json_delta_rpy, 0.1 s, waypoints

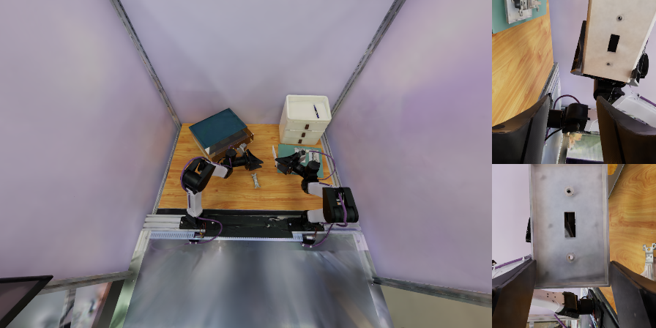R 307 -148 179, 64 76 -6, 7 -13 -99, 69. L 321 -50 143, 26 -96 -11, 0 -11 99, 43. Camera -158 25 954, 50 1 -86, 2 -100 0

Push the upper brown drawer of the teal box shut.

{"right": {"position": {"x": 59.5, "y": -45.4, "z": -24.1}, "rotation": {"roll": -29.6, "pitch": 1.6, "yaw": -6.4}, "grip": 0.65}, "left": {"position": {"x": -22.9, "y": 53.5, "z": 11.4}, "rotation": {"roll": 23.7, "pitch": -6.4, "yaw": 14.5}, "grip": 0.14}}
